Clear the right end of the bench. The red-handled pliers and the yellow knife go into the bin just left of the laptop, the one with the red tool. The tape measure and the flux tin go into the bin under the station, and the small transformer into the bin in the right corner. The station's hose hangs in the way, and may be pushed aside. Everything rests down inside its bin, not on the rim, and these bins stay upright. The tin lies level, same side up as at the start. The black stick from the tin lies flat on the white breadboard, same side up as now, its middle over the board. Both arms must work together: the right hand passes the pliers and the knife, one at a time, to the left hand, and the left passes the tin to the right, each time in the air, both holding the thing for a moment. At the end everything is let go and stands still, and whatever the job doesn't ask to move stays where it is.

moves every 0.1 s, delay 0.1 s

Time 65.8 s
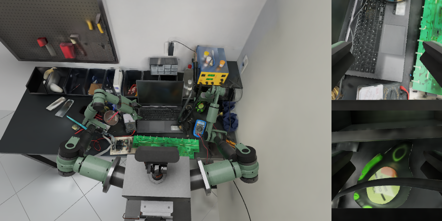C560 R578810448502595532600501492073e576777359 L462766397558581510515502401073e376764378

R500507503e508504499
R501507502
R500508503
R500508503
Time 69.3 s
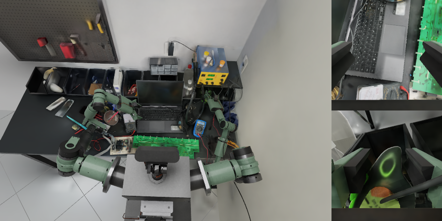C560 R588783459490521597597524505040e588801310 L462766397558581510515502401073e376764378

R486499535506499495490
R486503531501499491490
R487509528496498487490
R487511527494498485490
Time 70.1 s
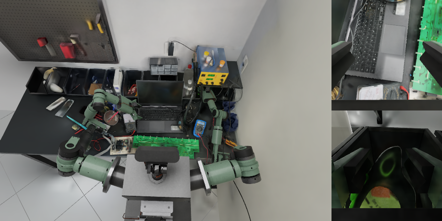C560 R580789479491528595600500510040e589797327 L462766397558581510515502401073e376764378

hold
hold
hold
R501505506496500499490
R501512512490500499490
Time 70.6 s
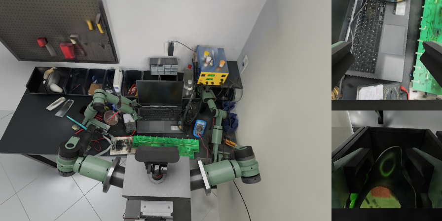C560 R579790480491531595600499510040e588796330 L462766397558581510515502401073e376764378

R501514513488501498490
R501514512487501498490
R500514506488500499490
R500513502489500499490
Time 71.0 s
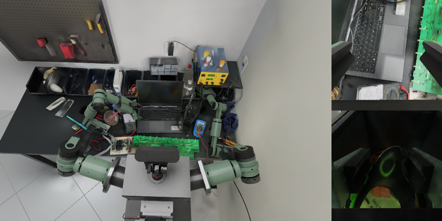C560 R580796484492548587600499509041e586791340 L462766397558581510515502401073e376764378

R501514500489500498490
R500515499489500498490
R500513499492500499490
R500510500496500500490
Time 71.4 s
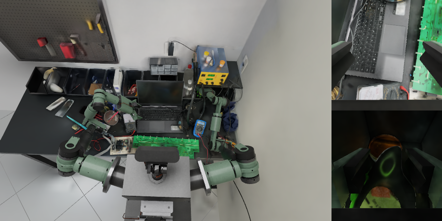C560 R580802484493560580600500509041e585788347 L462766397558581510515502401073e376764378

R500506500498500500514
R500502500499500500508
R501501499500500500507
hold
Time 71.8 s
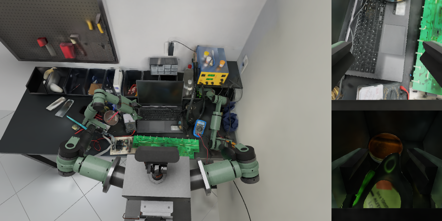C560 R580802484493561579600500509046e585787348 L462766397558581510515502401073e376764378

hold
hold
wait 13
R500492496501499500496
R501484492501498500500
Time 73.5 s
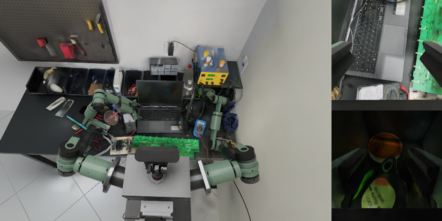C560 R580801484493560579600500509046e586787348 L462766397558581510515502401073e376764378

R503486493501497501482
R503490494501497502485
R503494494500498503475
R503495493499498505487
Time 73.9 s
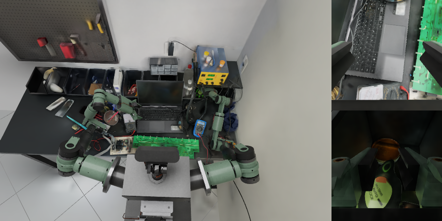C560 R581796481488559580599503513020e588787347 L462766397558581510515502401073e376764378

R498495484496500512490
R493495475493502518500
R500499466488507519500
R505504460482511518500
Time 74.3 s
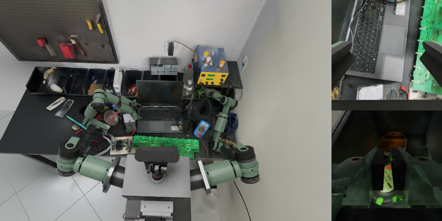C560 R580795471477563574596527507008e587787347 L462766397558581510515502401073e376764378

R516510457479518511505
R526514453476523505505
R525510454480523500509
R522506458485521495507
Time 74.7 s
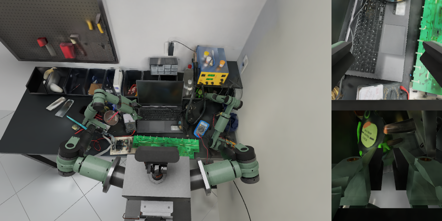C560 R590800451490582557588534466013e583786349 L462766397558581510515502401073e376764378

R517504457488519492513
R515501459491518491510
R514500458493519489515
R514499459494518488510
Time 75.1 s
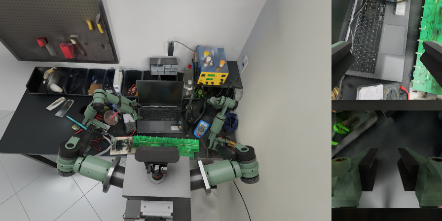C560 R596801432516589543576517438027e579786348 L462766397558581510515502401073e376764378

R512499460495516488513
R511499463497515488508e503507492
R507500474498511491508e508506495
R505500484499506494505
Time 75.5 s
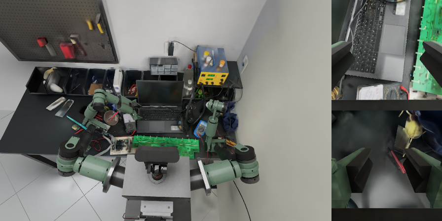C560 R599800418537587532563502422039e577788345 L462766397558581510515502401073e376764378

R504499492500503498500
R501500498
hold
hold
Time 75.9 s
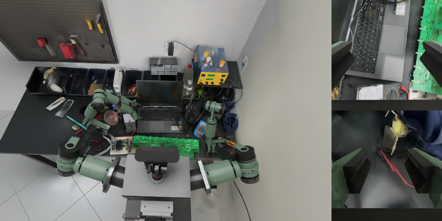C560 R600800416540586532561501421041e578788344 L462766397558581510515502401073e376764378

hold
R499502491497499503500
R498505482494498507500
R497508470491497512500
R497511460488497516500
R497513458488497517500
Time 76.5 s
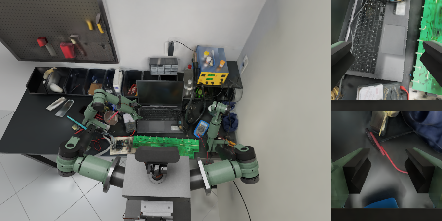C560 R598804404523595521564501423041e580788344 L462766397558581510515502401073e376764378

R496512459488496518500
R497513465490496515500
R497514471492497512500
R498512480494498509500
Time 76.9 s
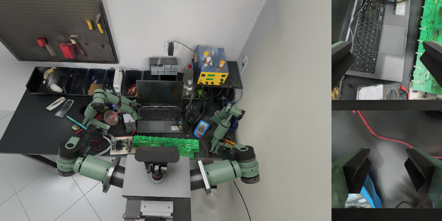C560 R596810389500600507568505427041e584789343 L462766397558581510515502401073e376764378

R499509488496499506500
R499504494498500503500
R499501498
hold
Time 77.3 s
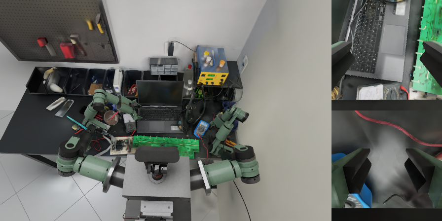C560 R596812385495600504568507427041e584790342 L462766397558581510515502401073e376764378

hold
R495500504
R489500507
R488500508
R490500508
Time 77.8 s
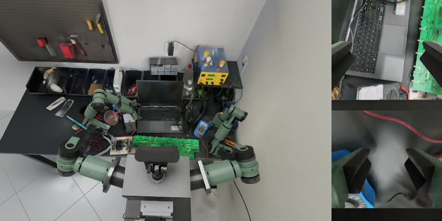C560 R593812387494600503568506427041e583790342 L462766397558581510515502401073e376764378

R491500508
R491500508
R492500508
R492500507
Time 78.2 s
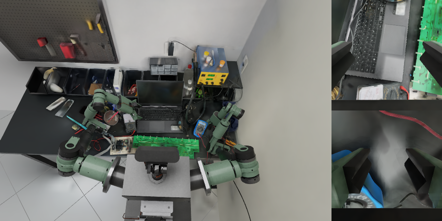C560 R590812390495600503568506427041e580789343 L462766397558581510515502401073e376764378

R501497501
R509494496
R513492505502503495500
R513492515504506491500
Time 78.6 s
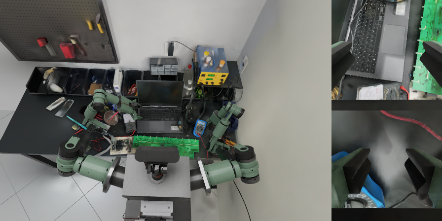C560 R592810391497600504567505426041e580788345 L462766397558581510515502401073e376764378

R513489528507508486500
R515486537509511483500
R513488539510511482500
R510491537510511482500
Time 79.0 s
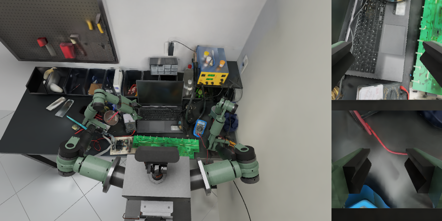C560 R599806405522597514555500416041e578786347 L462766397558581510515502401073e376764378

R507494532509509484500
R505496528508508486500
R503498519506506490500
R501499512504503494500
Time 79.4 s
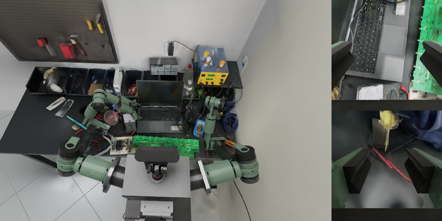C560 R601804416543588520544499410041e574785348 L462766397558581510515502401073e376764378

R501499505501501497500e507500503
Re508500504
hold
hold
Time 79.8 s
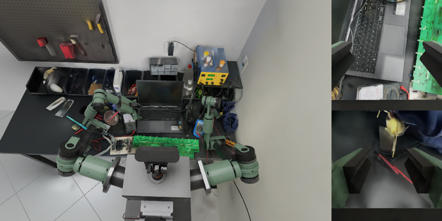C560 R602803418546586521543499410041e575786348 L462766397558581510515502401073e376764378

hold
R503508504501500501500
R507516507
R508516506
R508516504
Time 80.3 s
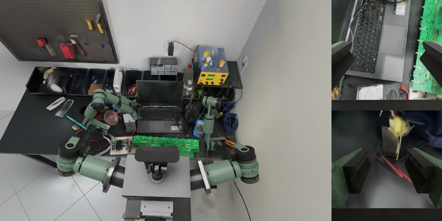C560 R603807420545586522543501410041e577787346 L462766397558581510515502401073e376764378

R508515504e515506496
R508515504e516506496
R508513504
R507511503
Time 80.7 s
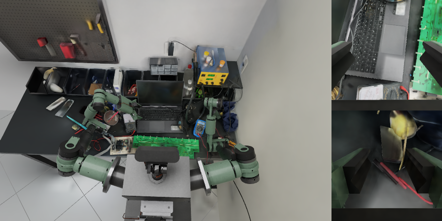C560 R606814422545586522543501410041e580788345 L462766397558581510515502401073e376764378

R504506501500499500460
R501502500500499500460
R500501500500500500471
R500500500500500500477
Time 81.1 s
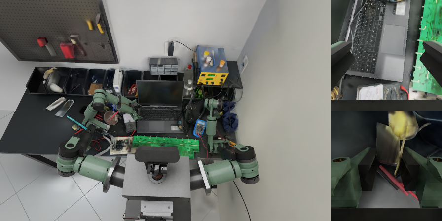C560 R607815422545586523544501410024e581789344 L462766397558581510515502401073e376764378

R500500500500500500477
R500500500500500500477
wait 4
R492498498
R483496495
R479493495500499501490
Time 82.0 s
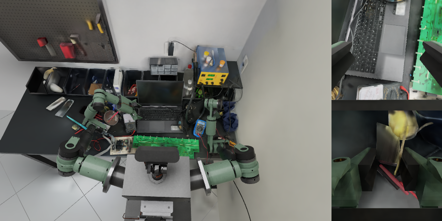C560 R605815421545586522543500410024e580789344 L462766397558581510515502401073e376764378

R479492495500498501490
R484479504501491506490
R489468511501485510490e515490521
R493454518504479513490e523486528
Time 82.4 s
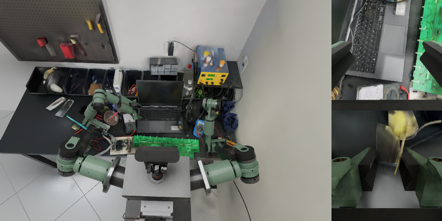C560 R597807422535590528555505416024e580787347 L462766397558581510515502401073e376764378

R493444523507473515490
R503451529512478510490
R511461533515483505490
R524479538517490499490
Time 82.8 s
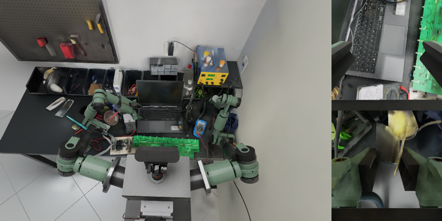C560 R597787434508587549578525442024e589783354 L462766397558581510515502401073e376764378

R535491543520497495490
R534500536517500493490
R531503531515501493490
R522503522510501495490
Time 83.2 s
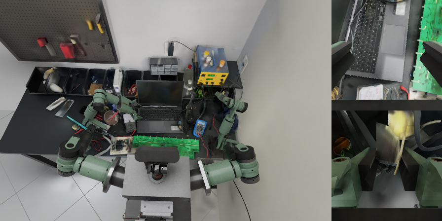C560 R611784450515570570582531452024e596788347 L462766397558581510515502401073e376764378

R513504512506501498490
R506501506503501499490
R502500501
hold
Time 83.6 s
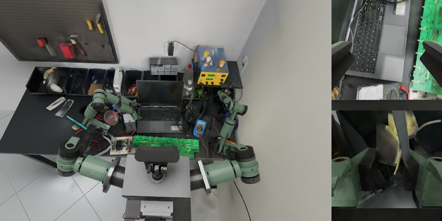C560 R616787453517566573582531452024e598790343 L462766397558581510515502401073e376764378

hold
hold
R501500502501499499490e497501499
R503500506502498495490e487501497
R505500509502497490490e475501496
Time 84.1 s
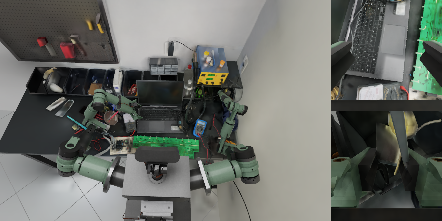C560 R616785454518564574584529454024e594791342 L462766397558581510515502401073e376764378

R507502510501495486490e466500495
R509505509500495483490e460499492
R508509506499495483490e460498491
R506511503498495484490e464497490
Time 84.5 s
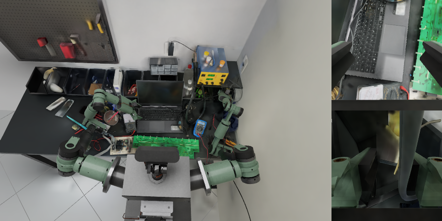C560 R621788458528559576592506461024e581791340 L462766397558581510515502401073e376764378

R504510500497497486490e471497492
R502506499498498491490e481497495
R500502500e493499498
hold
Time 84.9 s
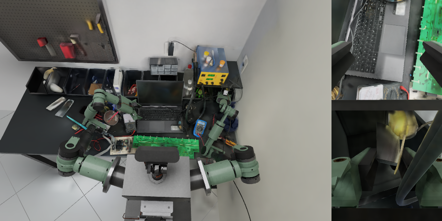C560 R621791457533558575593493465024e572790338 L462766397558581510515502401073e376764378

hold
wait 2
R502509506497500502490
R503518511494500504490
R505523516492501504490
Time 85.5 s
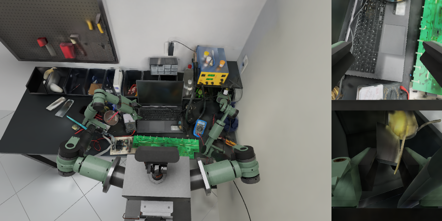C560 R622795460531562572594494465024e574788341 L462766397558581510515502401073e376764378

R505526519490501505490e523491526
R504523518492500504490e525493522
R507518516495500502490
R504516514496500502490
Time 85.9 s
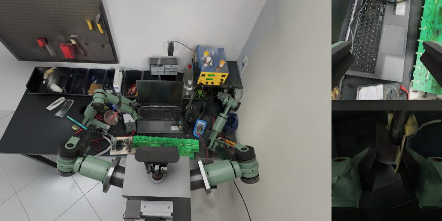C560 R625805467528571564593495465024e580785349 L462766397558581510515502401073e376764378

R502514512497500502490
R503513512497500502490
R503513513
R503511512498500501490
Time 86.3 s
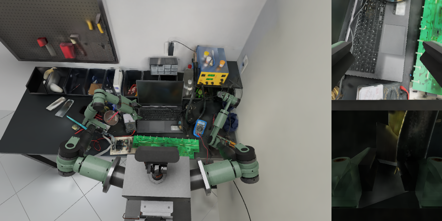C560 R626811472526575561594496465024e583782354 L462766397558581510515502401073e376764378

R503510510
R502504505499500501514
R501501501500500500509
R500499500500500500508
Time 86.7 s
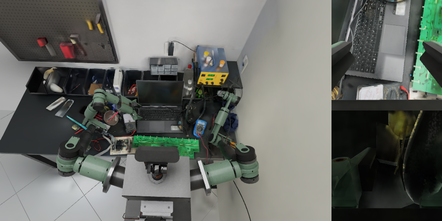C560 R627813475525576560594496465029e584781356 L462766397558581510515502401073e376764378

R500500500
hold
hold
hold
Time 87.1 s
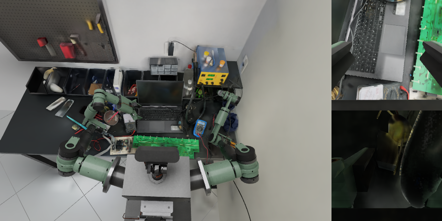C560 R627813475525575561594496465031e584781355 L462766397558581510515502401073e376764378

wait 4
R499493493501500499500
R499486487503501498500
R499481483504500498500
R497478480504500498500
R495473478507500496500
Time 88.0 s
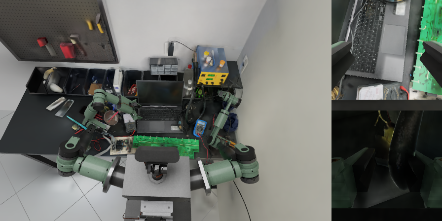C560 R627804469528571565593496464031e581784350 L462766397558581510515502401073e376764378

R494471478509499495500
R491471475510499495500
R489471474510500495500e502518468
R483475470506500497500e504514475
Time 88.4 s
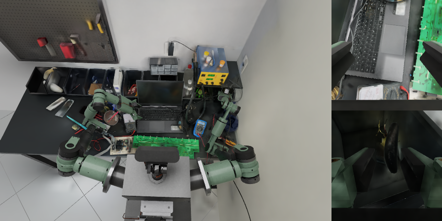C560 R622791459533559574593494464031e578790340 L462766397558581510515502401073e376764378

R480477466502499499500
R479480469501499501500
R480484473501499502500e503505491
R486490481e513505495
